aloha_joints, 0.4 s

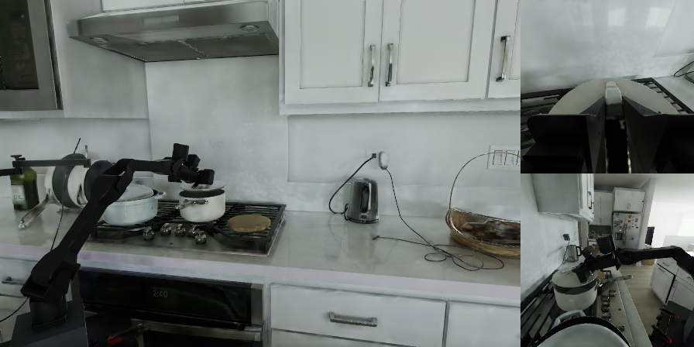R joints 36 137 127 -10 3 1, 562 401 210, 78 51 -35, 55 -83 1, 20. Camera 78 -829 456, 53 83 -17, 84 -54 -1
[0.632, 2.398, 2.213, -0.178, 0.046, 0.011, 0.23]

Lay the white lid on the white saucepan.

[0.633, 2.395, 2.166, -0.131, 0.047, 0.031, 0.00]
